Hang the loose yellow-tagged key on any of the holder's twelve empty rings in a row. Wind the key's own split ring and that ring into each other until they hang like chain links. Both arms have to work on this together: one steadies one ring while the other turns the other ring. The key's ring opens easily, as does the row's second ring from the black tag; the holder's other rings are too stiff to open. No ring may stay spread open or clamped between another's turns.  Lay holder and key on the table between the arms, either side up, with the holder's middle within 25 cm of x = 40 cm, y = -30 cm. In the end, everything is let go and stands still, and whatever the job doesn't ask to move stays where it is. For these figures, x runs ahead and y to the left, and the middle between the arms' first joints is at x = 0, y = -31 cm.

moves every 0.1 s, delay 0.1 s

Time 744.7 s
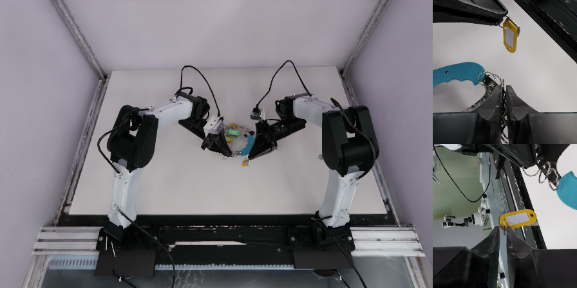C560 R521677340409529471522595523003 L508686347583523448448497415002

L499504500
L499504499
L499503499
L499503499
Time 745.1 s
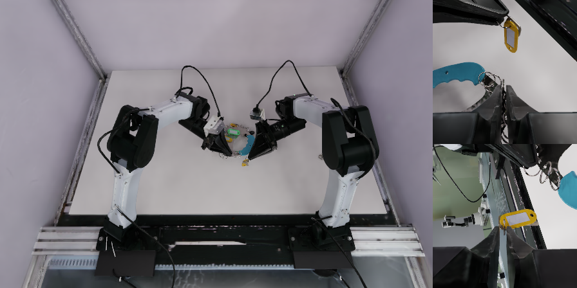C560 R521677340409529471522595523003 L508686348583523448448497415002

L499502500
L499502500
L499502500
R498504500500499500498 L499503499
R496507501500497500498 L499504499
R494510502500496500498 L499506499
R493512504501494500498 L499506500
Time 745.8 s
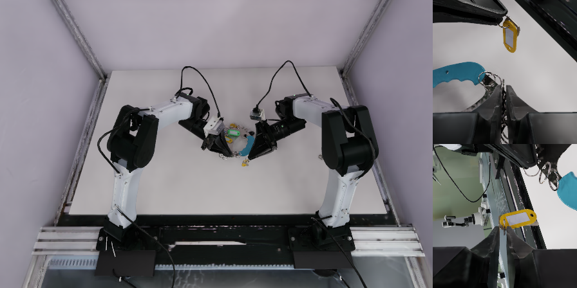C560 R521678340409529470522595523003 L508687347583523448448497415002

R492510503501493500498 L500507500
R491508501501492500498 L500507500
R492509499501492500498 L500509500
R492509498500492499498 L500508500
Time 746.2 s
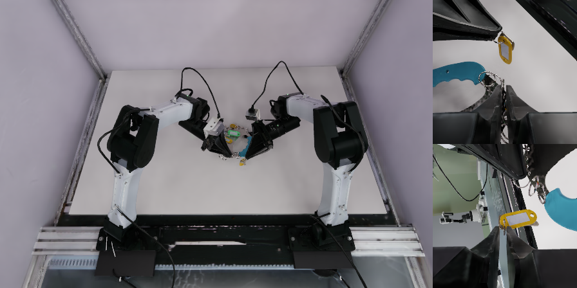C560 R519682343410528466520595524003 L508688347583523448448497415002

R493509498500493499498 L500508500
R494509498500493499498 L500509500
R496507497501494498498 L499509500
R496507497501494498498 L499509499
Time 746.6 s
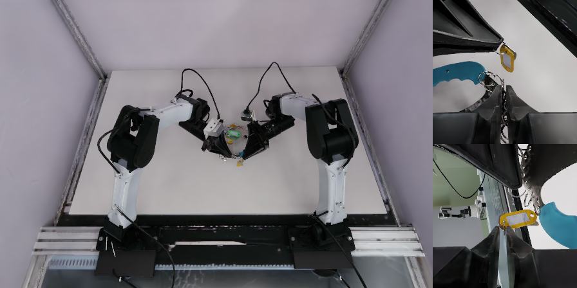C560 R517685344411527462518595525003 L508688347583523449448498415002

R496507497500493498498 L499510499
R495507498500493498498 L499510499
R497506497500494498498 L500508500
R499504494499496498498 L500508500
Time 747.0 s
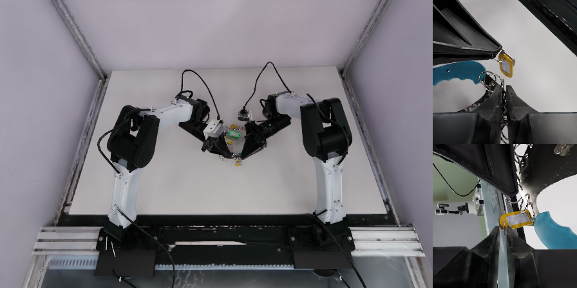C560 R516686344413527459517595526003 L508689347583523449447498415002

R500500495500497498498 L500507500
R500500495500497498498 L499507500
R500500495500497498498 L499507500
R500500496500497498498 L499507500
